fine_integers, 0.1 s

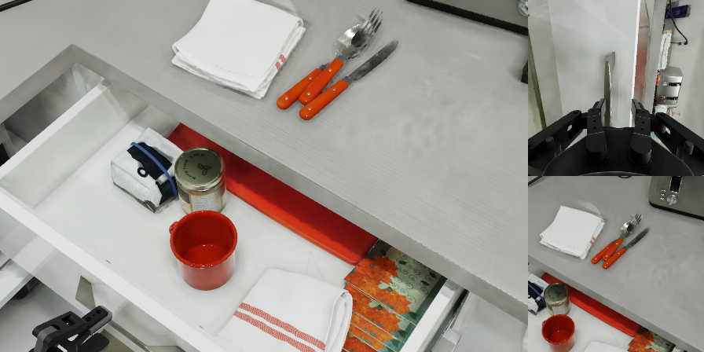R 547 158 -48, 64 -68 -35, 25 -25 94, 40. Camera 154 32 750, 58 -11 -80, -19 -98 0
54657,15837,-4815,18217,7295,4946,4014

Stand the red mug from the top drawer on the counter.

55131,14697,428,21018,8254,4062,4048
